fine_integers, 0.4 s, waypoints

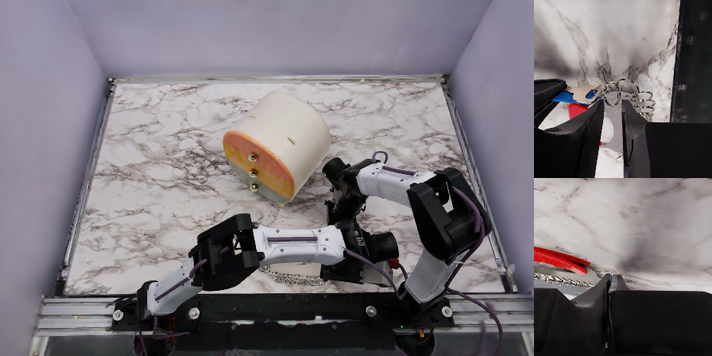R 164 -128 19, -25 25 -94, -17 -96 -21, 3. L 102 -113 30, 9 -11 -99, -98 16 -10, 19. Camera -164 38 965, 49 0 -87, -1 -100 0
16401,-12783,1925,-28758,2004,3981,348,10245,-11341,2973,20216,-23906,2146,1930

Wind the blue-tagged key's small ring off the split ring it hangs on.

16227,-13085,1997,-28785,2002,3978,0,10421,-11632,2894,20200,-23767,2445,2018
